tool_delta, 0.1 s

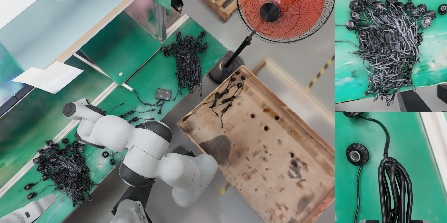R -436 987 131, -1 100 3, -46 -3 89, 24. L -562 793 -309, 0 100 5, 81 -3 59, 78. Camera 1246, 0 99 16, 100 0 0

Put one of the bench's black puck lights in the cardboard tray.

R498480423503500503490 L500500500500500500501
